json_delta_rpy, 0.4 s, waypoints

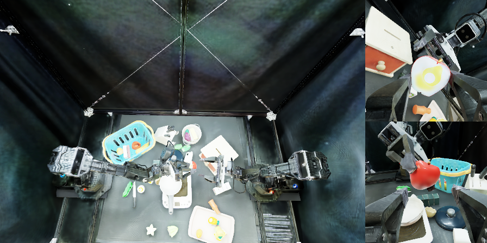R 37 -102 203, 14 98 10, 99 -14 -2, 62. L 31 -58 210, 23 -96 -16, -57 -27 78, 48. Camera -173 6 1137, 44 -2 -90, 1 -100 3

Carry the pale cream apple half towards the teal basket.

{"right": {"position": {"x": -0.5, "y": 39.1, "z": 2.6}, "rotation": {"roll": 0.5, "pitch": 0.5, "yaw": -0.1}}, "left": {"position": {"x": 0.8, "y": -0.7, "z": 0.2}, "rotation": {"roll": -0.1, "pitch": -0.1, "yaw": 0.0}, "grip": 0.62}}
